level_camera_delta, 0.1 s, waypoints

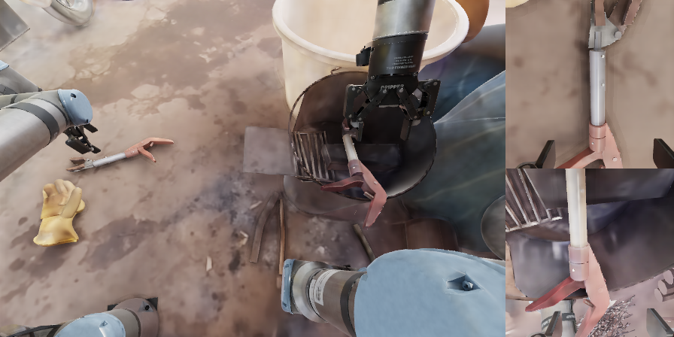R 271 323 245, 13 78 -61, 96 -25 -11, 78. L -487 627 415, 19 98 9, -39 0 92, 88. Camera 752, 6 88 47, 100 -6 0

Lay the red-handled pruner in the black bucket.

R503450490500500500509 L500500500499500500499
